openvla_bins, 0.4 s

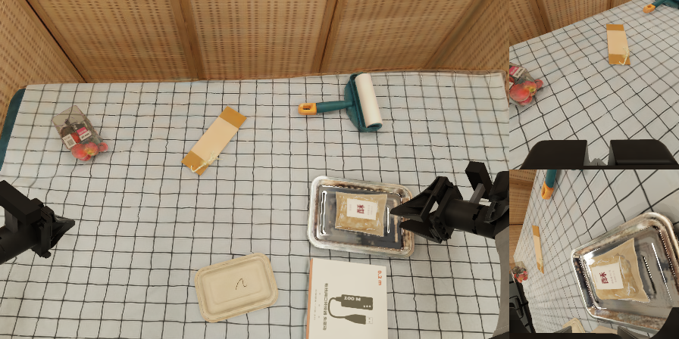R 311 107 758, -57 -15 81, 59 61 53, 51. L -388 116 744, 45 -36 81, 83 50 -24, 0. Camera 871, -1 -37 -93

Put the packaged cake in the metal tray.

128 128 127 128 127 128 179 128 128 128 128 128 128 0
